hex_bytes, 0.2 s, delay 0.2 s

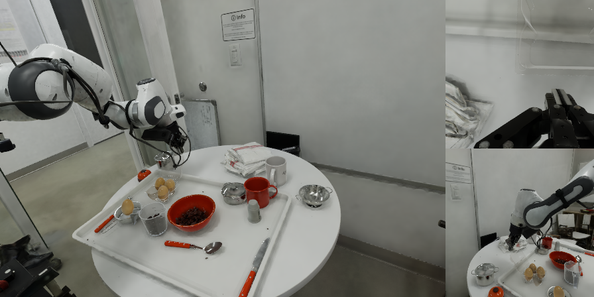R -247 453 965, 12 96 26, -91 0 42, 0. Camera 585, -6 43 90, 99 13 0

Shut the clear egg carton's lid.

8057FE81E800800800FFF
